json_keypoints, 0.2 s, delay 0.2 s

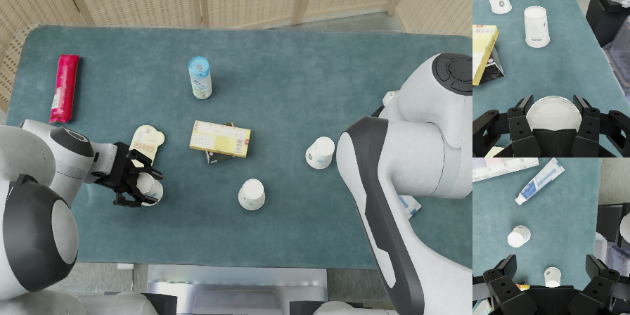R 329 -257 327, 0 1 -100, -100 1 0, 85. L 312 206 101, -10 -70 -70, -99 12 2, 51. Camera 51 -1 1100, 33 1 -94, 5 -100 1
{"right": {"points": [328.6, -258.6, 446.8, 381.5, -257.4, 327.1, 276.6, -256.6, 326.6]}, "left": {"points": [323.6, 290.6, 185.3, 276.5, 210.3, 101.7, 346.7, 201.9, 100.2]}}

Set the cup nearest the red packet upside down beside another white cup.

{"left": {"points": [323.0, 209.5, 189.8, 276.5, 129.7, 105.3, 346.6, 120.4, 105.1]}}
